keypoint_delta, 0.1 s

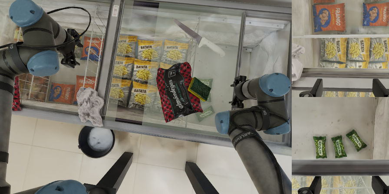R 364 863 95, 0 100 0, -14 0 -99, 79. L -334 715 254, 0 100 -1, 14 1 99, 77. Camera 1343, -6 99 10, 100 6 0

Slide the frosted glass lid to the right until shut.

R553499493499500496500500505 L500500500499499496500500505
